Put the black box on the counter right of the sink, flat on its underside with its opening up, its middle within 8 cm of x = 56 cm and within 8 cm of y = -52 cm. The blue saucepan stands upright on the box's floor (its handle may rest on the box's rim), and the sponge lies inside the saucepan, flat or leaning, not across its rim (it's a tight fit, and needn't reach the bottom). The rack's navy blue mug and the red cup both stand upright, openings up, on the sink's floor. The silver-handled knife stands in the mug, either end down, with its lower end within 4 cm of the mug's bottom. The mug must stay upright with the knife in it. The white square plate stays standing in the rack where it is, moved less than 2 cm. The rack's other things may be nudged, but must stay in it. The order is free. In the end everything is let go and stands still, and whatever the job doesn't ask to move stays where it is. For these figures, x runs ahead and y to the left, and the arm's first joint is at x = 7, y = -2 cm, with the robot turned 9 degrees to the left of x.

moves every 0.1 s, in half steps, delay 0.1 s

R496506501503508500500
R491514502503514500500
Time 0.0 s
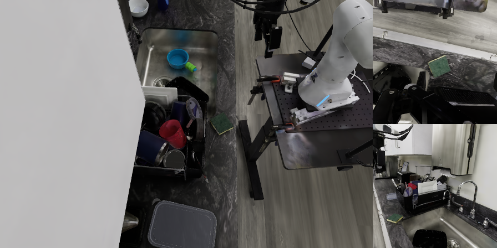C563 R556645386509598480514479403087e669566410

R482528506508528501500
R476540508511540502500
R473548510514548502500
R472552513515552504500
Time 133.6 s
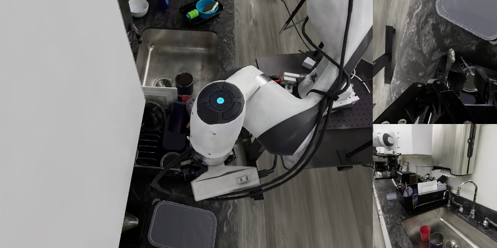C563 R511666298500600500403500478044e599573376

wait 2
R499516498
R502532499
R503552500
R502562499
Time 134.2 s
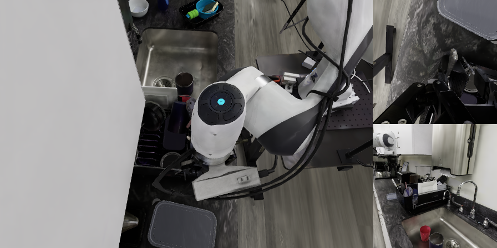C563 R512670299500600501403500477044e599573376

R499564498
R495554496
R491546494
R488538494
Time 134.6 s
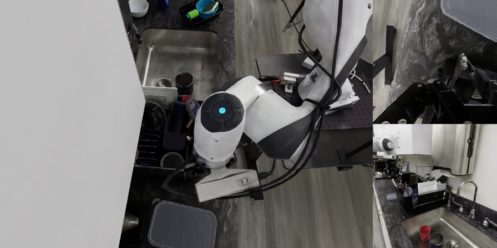C563 R513676299501600500403501477044e599574375

R488534494
R487532492
R487530492
R487524492
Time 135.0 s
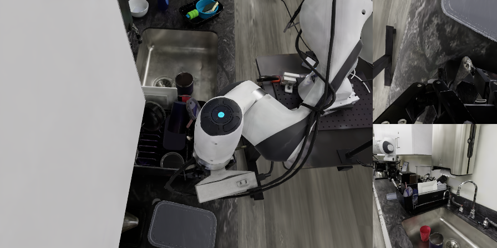C563 R513680299501600500403501477044e598574375

R487524492
R487524492
R487520492
R487516492
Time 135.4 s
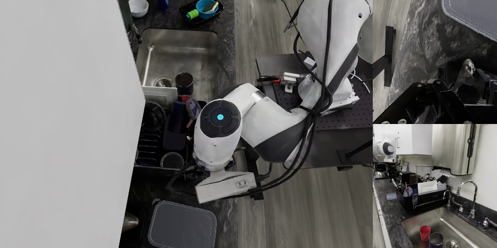C563 R514682299501600500403501477044e597575375

R487512492
R487510492
R488510494501500502460
R491508494501500502460
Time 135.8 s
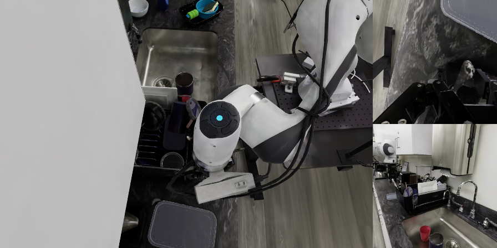C563 R513683299500600500403500478040e597575374

R492504493501500502460
R492498493501500502470
R496496495501500502480
R498496497501500502490
